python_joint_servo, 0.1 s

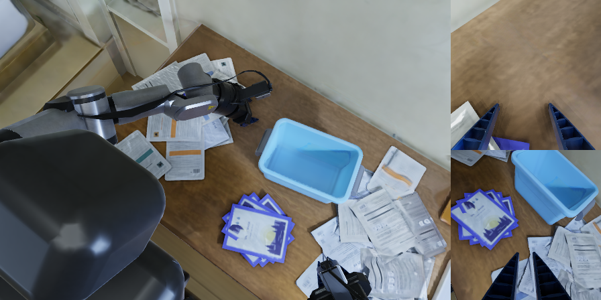R joints 53 -76 -30 -120 56 -37 -2, 275 -348 183, 50 50 -70, 84 -48 26, 18. L joints -56 16 -41 -47 -136 -40 -82, 572 39 16, 52 -31 -80, -60 -80 -8, 62. Camera 100 -202 1041, 29 21 -93, 59 -81 0
right.servo_j([0.929, -1.332, -0.530, -2.090, 0.975, -0.649, -0.028])
right.gripper.move(0.018)
left.servo_j([-0.969, 0.287, -0.714, -0.823, -2.375, -0.706, -1.436])
left.gripper.move(0.062)

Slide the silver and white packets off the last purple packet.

left.servo_j([-0.946, 0.292, -0.720, -0.846, -2.389, -0.697, -1.446])
